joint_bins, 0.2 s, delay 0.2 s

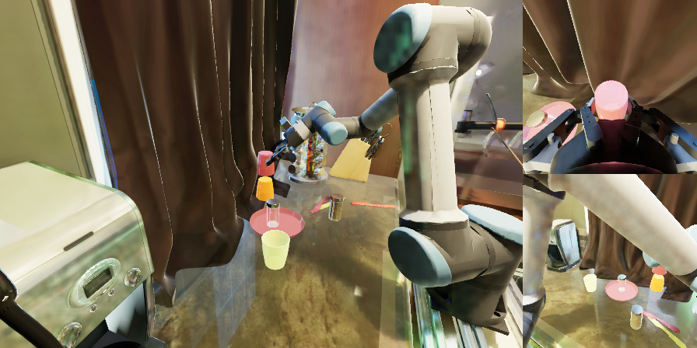R joints -227 -68 107 -143 -44 -71, 640 -227 170, 64 37 -67, 50 -87 0, 61. Camera 213 622 504, 44 -81 -39, -88 -48 1

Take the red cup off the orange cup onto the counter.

128 128 128 128 128 128 63
